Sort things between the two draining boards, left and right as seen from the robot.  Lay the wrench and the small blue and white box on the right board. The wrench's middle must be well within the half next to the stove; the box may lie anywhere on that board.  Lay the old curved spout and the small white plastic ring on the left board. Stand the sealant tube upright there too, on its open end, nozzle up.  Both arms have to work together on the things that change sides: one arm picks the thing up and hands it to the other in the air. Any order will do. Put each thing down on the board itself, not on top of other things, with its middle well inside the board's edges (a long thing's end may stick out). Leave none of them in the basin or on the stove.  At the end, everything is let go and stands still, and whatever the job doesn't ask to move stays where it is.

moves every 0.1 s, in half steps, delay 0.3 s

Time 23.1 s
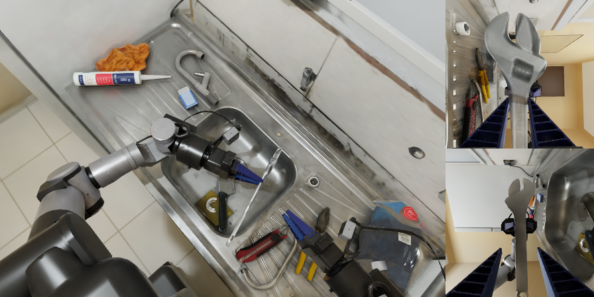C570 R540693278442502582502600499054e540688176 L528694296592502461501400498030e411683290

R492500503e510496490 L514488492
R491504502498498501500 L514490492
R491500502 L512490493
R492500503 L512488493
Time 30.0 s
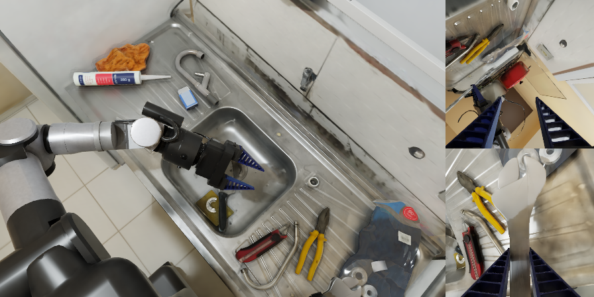C570 R557711223518593532529526408028e562654140 L523681295591530470542439568053e395651306

R503542468483508488490e512492526 L492494499481496514500
R507542480490502490490 L492496499487498512500
R506536485494502495490 L493500500490496510500
R501530494e505492506 L496502498493498508500
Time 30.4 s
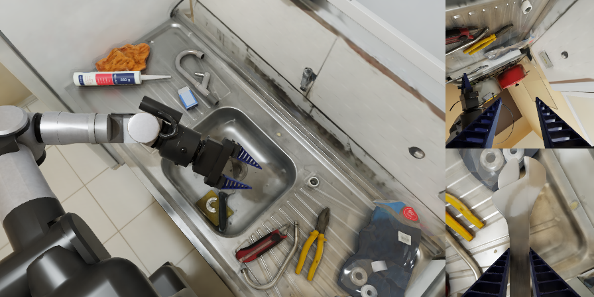C570 R559718213532594513524505403028e564656147 L521679295588535469545456578053e395642308

R501524502e509484506 L496502498
R506518501 L497502500497500502500
R504516502
R504514502
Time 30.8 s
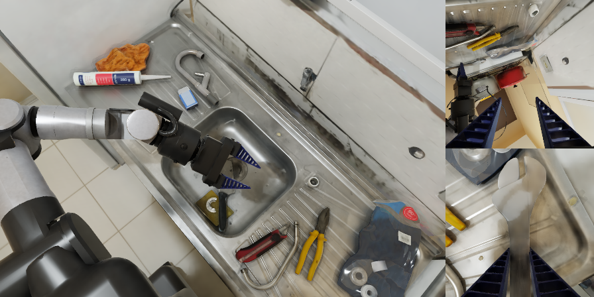C570 R559725210535593509523501403028e565656147 L521678295587539469546464581053e395638309

R502512503e506490508
R502510503e510486510 L498502501497500502500
R504508502
R504508502
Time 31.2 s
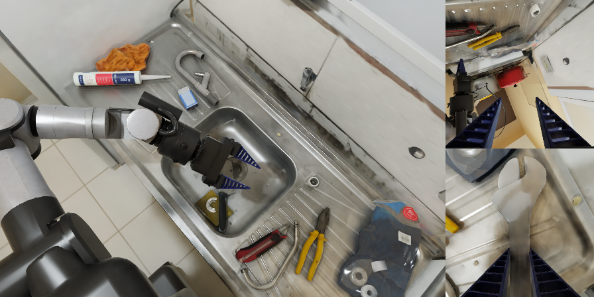C570 R559729210535593509523501403028e565655148 L520678295587539468546465582053e395637309

R504506505
R501502504502500499522
R501500504502500499522e507488510
R501500502500500500517e507488510
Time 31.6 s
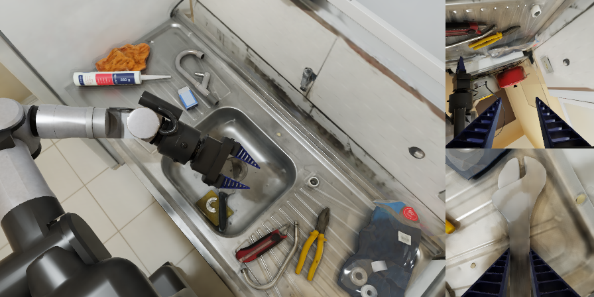C570 R559731210535593508523500403028e566654148 L520678295586539468546466582053e396637309

hold
hold
hold
hold
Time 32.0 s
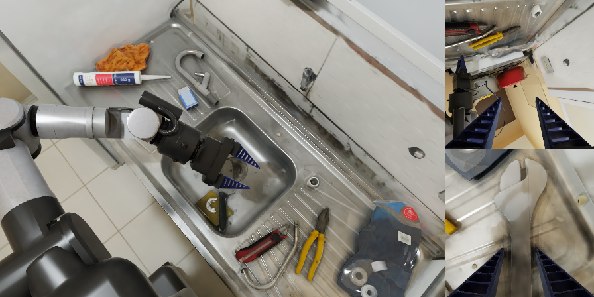C570 R559731210536593509523501403048e566653149 L520678295586539468546466582053e396637309

hold
hold
hold
R500482500
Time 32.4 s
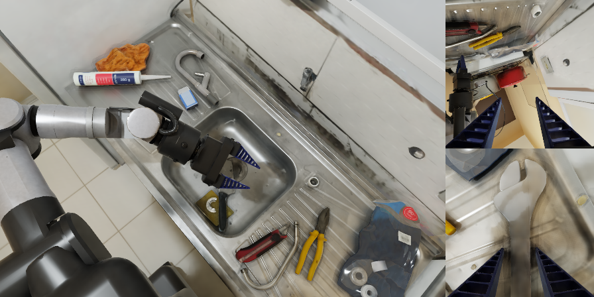C570 R560731210536593509523500403048e566653149 L520678295586539468546466582053e396637309

R500464500
R505448516
R504444529
R506454551505492496500
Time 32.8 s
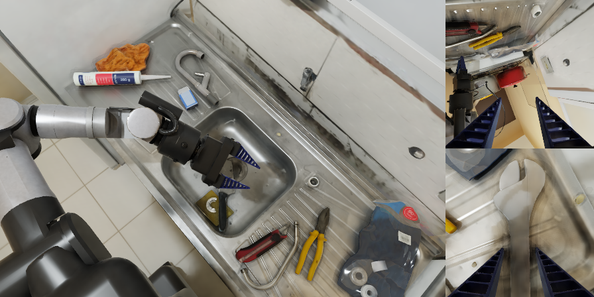C570 R559729210535593508523500403048e567652150 L520678295586539468546466582053e396637309

R505466564505486496500e516474551
R505476566504482495500e515472554
R511480567504478495500
R507486565504476495500
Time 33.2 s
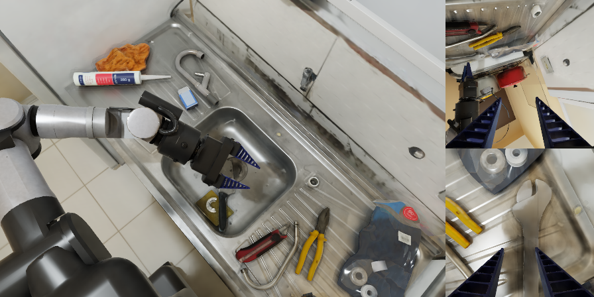C570 R560719217536593511526501403048e569648155 L520678295586539468546466582053e396637309

R506486568504478495500
R505490569505478496500
R506490568505478496500e503484538
R507492565504478495500e502484539
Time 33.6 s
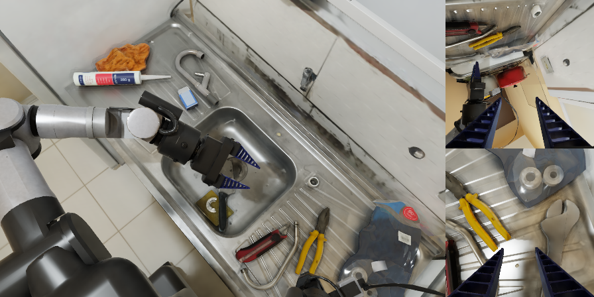C570 R561715231537591519542502409048e571645165 L520678295586539468546466582053e396637309

R508492567504478495500
R508494567504480495500
R509494568504480495500
R506496568504478495500
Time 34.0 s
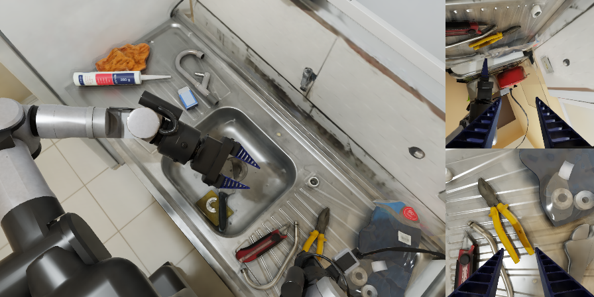C570 R562713246536589528557503418048e571643173 L520678295586539468546466582053e396637309

R508496567504478495500
R508498567502478496500
R509500568505480496500
R508502567505480496500
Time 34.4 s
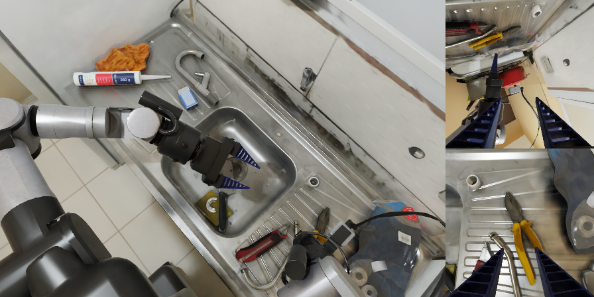C570 R564712260534587536570503428048e570643180 L520678295586539468546466582053e396637309

R508502567504478495500
R508502567504478495500
R508504564502480496500
R505504536502490499500e490514520
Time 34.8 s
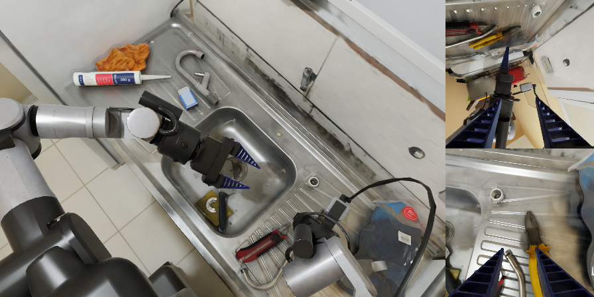C570 R565712275529585544581503441048e569644186 L520678295586539468546466582053e396637309

R506504531502492499500e491516514
R505506539502488499500
R505504539502490499500
R504502525502494499500
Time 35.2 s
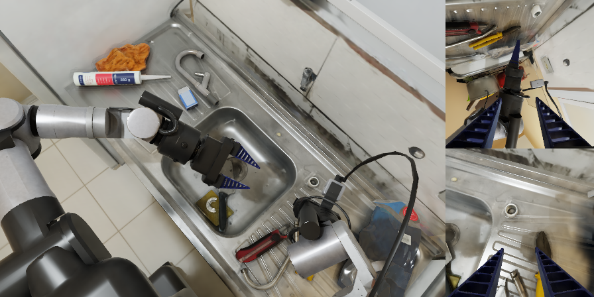C570 R566713286526583549588501452048e567645192 L520678295586539468546466582053e396637309

R503506518
R503510518
R502508516500498500500
R502506513
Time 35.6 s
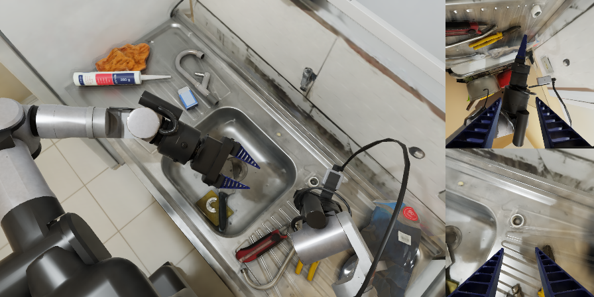C570 R567714293524582552590501457048e565646196 L520678295586539468546466582053e396637309

R501508512
R500508513500498500500
R500506513
R502504509
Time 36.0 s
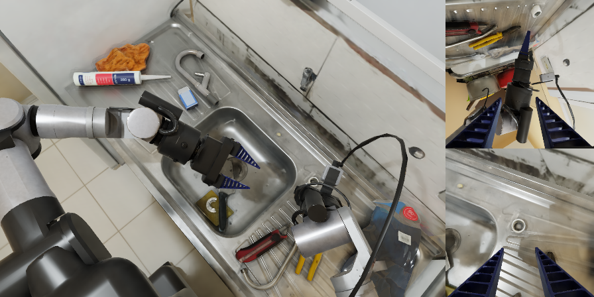C570 R568715296523582552591501458048e563647198 L520678295586539468546466582053e396637309

R500502503
hold
hold
hold
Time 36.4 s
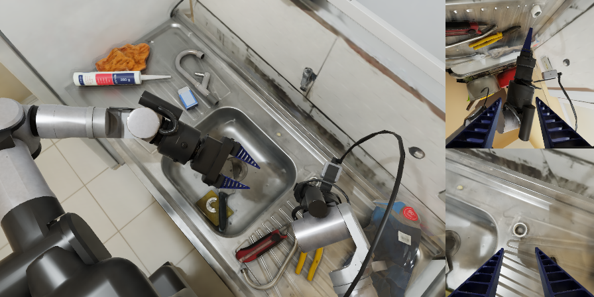C570 R568716298523582552591501458048e562648200 L520678295586539468546466582053e396637309

R503516510
R510532520
R514540522
R514538519
R510532517
R508526511
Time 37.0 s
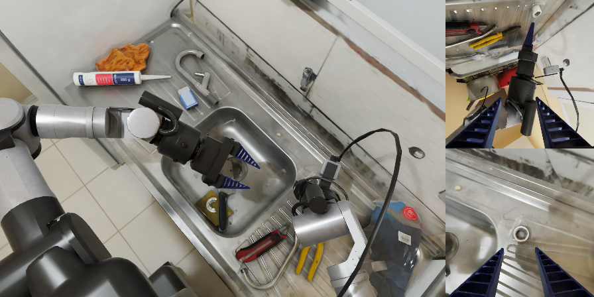C570 R569720301523582553591501459048e560649202 L520678295586539468546466582053e396637309

R507520510
R506516508
R505514506
R502514506
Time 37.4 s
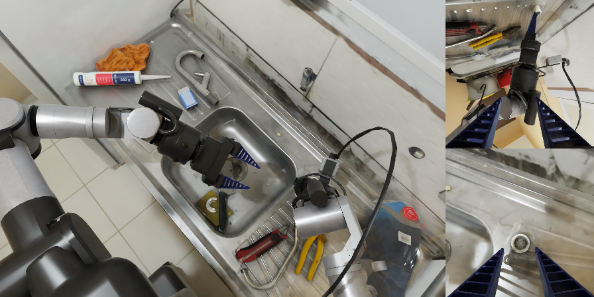C570 R571726304523582552591501459048e557652206 L520678295586539468546466582053e396637309

R502514506
R505514506
R504510505
R501504502
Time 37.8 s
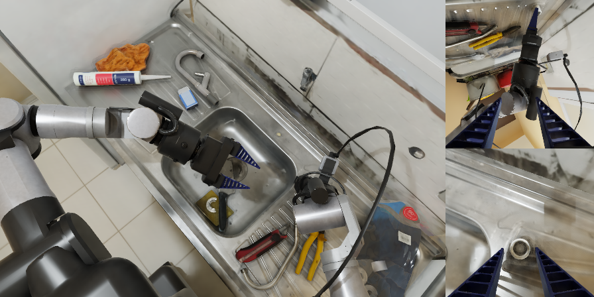C570 R572729306523582552591501459048e555653208 L520678295586539468546466582053e396637309

hold
hold
hold
R500500500500498500460
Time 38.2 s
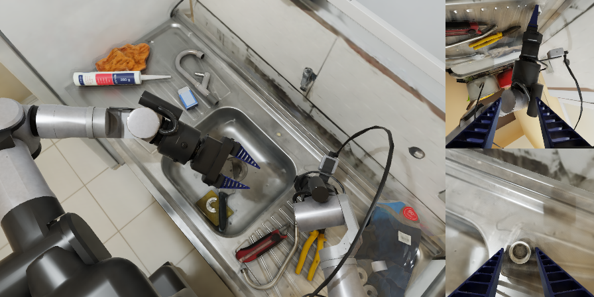C570 R572730307523582552591501459048e553653209 L520678295586539468546466582053e396637309

R500500500500498500460
R502502499500500500466
R502502499500500500472
R502484499500500500473
R502466499500500500473
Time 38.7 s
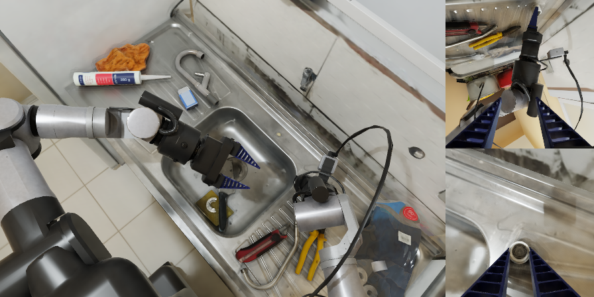C570 R572730307522582552591501459028e553653209 L520678295586539468546466582053e396637309

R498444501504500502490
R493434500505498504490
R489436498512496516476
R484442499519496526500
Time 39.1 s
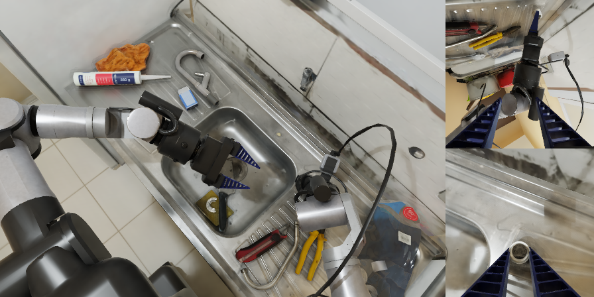C570 R573726306522582552591501459026e555652208 L520678295586539468546466582053e396637309

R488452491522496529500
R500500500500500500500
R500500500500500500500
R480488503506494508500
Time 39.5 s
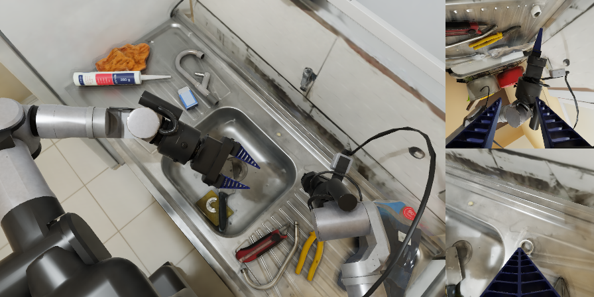C570 R570714306510579561591517462000e561648201 L520678295586539468546466582053e396637309

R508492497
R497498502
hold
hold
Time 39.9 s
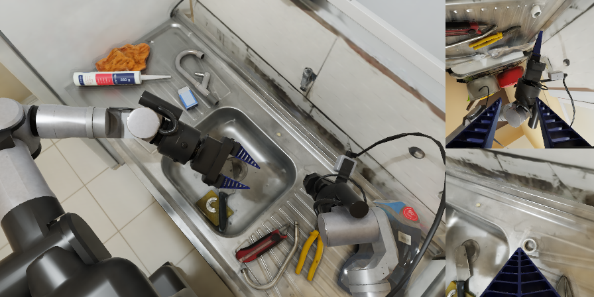C570 R570713305508578562590521463000e562649199 L520678295586539468546466582053e396637309

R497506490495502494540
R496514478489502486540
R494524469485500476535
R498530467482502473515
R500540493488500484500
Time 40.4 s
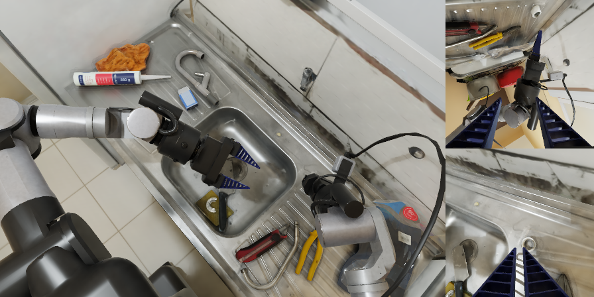C570 R570714304511579560591517461022e562649199 L520678295586539468546466582053e396637309

R504542519
R513536520
R509522508
R508518507
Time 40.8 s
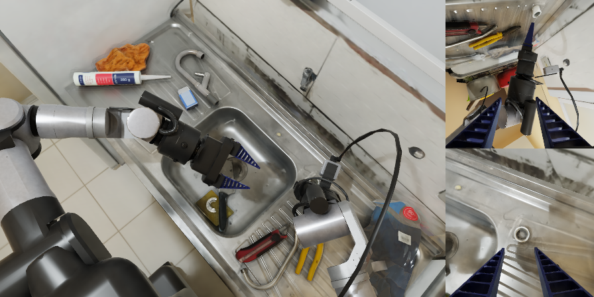C570 R569721301522582553592501460046e560649202 L520678295586539468546466582053e396637309

R506520511
R504520509
R505518506
R505516506
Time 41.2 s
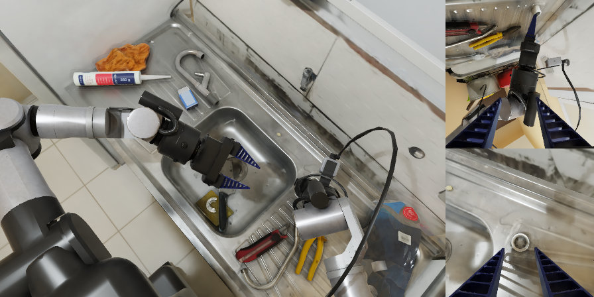C570 R571725304523582553591501460046e557651205 L520678295586539468546466582053e396637309

R502514506
R502514506
R503514508
R502510503
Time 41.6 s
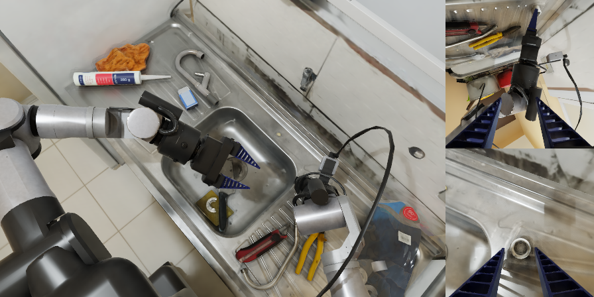C570 R572728306523582553591501460046e555653208 L520678295586539468546466582053e396637309

R502504499
hold
hold
hold
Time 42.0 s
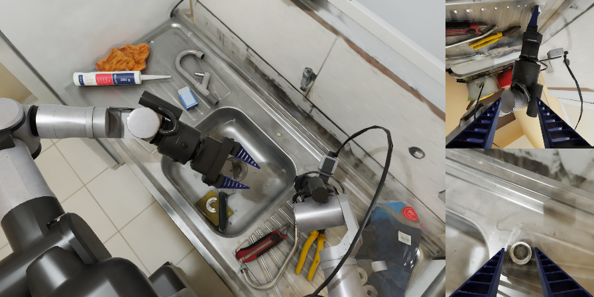C570 R572730307523582553591501459046e554653209 L520678295586539468546466582053e396637309

R500502500500500500460
R500500500500500500460
R500500500500500500469
R500502500500500500472
R500484500500500500473
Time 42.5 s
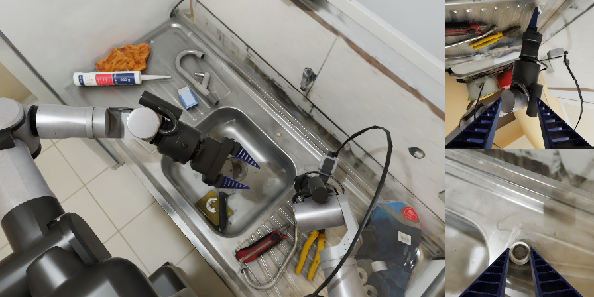C570 R572730307523582553591501460030e554653209 L520678295586539468546466582053e396637309

R502466499500500500473
R500442500504500502490
R496432501506500505490
R490436500512496516490
